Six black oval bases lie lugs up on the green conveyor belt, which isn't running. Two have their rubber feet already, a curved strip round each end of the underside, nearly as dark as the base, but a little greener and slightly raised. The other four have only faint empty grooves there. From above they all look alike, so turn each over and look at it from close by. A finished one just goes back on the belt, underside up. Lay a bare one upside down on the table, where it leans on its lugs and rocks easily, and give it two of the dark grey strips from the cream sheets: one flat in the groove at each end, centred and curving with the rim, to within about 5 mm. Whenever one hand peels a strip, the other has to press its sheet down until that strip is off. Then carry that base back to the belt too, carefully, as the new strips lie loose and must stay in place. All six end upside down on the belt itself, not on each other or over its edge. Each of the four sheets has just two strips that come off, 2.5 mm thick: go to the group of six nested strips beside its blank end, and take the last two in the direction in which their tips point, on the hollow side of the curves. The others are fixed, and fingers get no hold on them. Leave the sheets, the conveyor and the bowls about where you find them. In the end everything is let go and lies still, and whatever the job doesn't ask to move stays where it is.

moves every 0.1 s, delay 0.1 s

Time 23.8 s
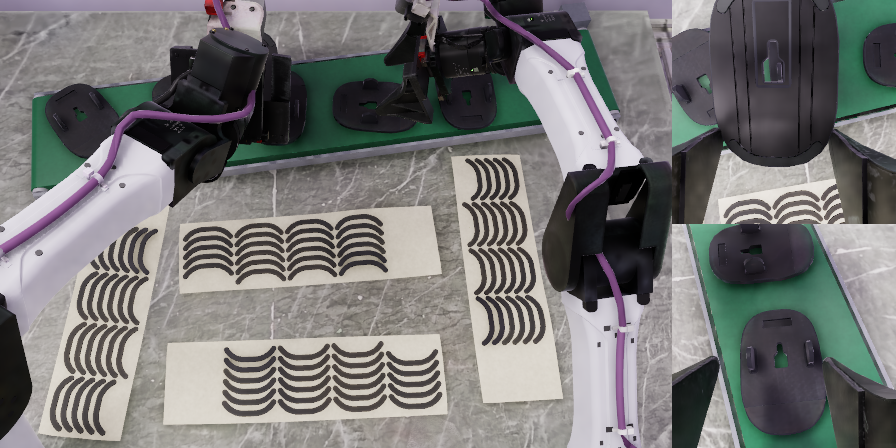C567 R516690385409540513515501599080 L472678369506562578600501491080

hold
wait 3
R498501501
R496502502501500500500
R492504504502500500500
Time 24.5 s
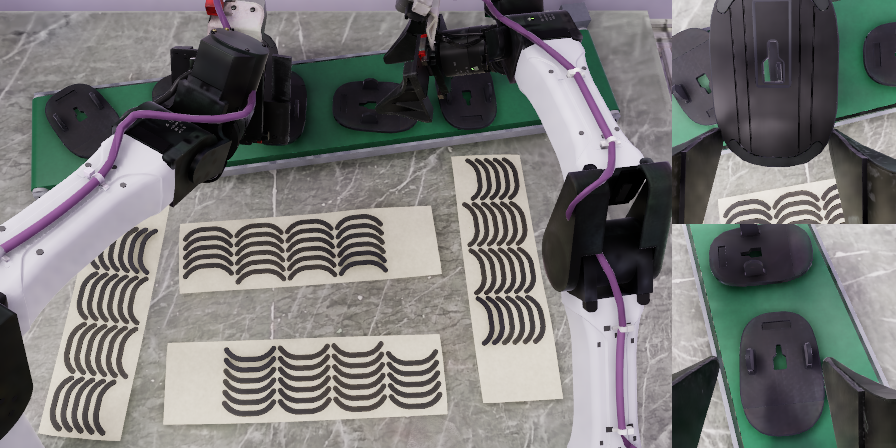C567 R516690386409540513515500599080 L472678369506562578600501491080

R489508505503500500500
R489512504
R488515501
R491519498497500499500
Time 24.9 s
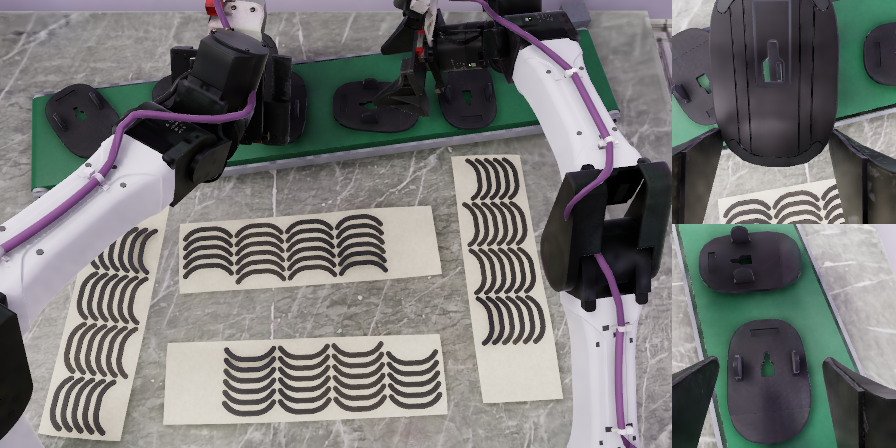C567 R515689388409538515515495599080 L472678369506562578600501491080

R494522497495501498500
R497524496494501498500
R498526495493501498500
R498528494493501498500
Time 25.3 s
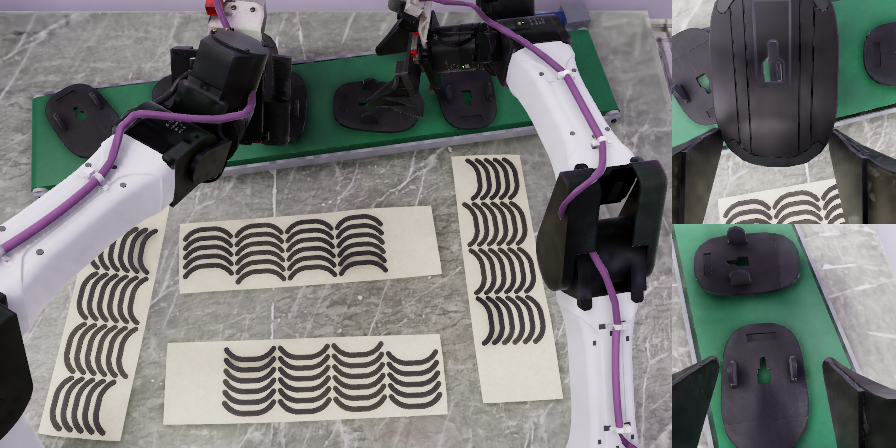C567 R513691389409538515514495599080 L472678369506562578600501491080

R498530493492501497500
R498526493493501497500
R498526494493501498500
R498524494493501498500
